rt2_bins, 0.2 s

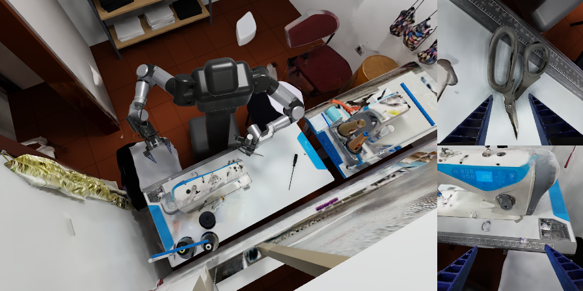R 238 -415 210, 75 32 -58, 37 -93 -3, 103. L 243 155 15, -4 -6 -100, -80 60 0, 57. Camera 743 -173 1588, -35 7 -93, 20 98 0

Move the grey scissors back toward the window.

0 128 128 128 128 128 128 0 128 129 128 128 128 128 216
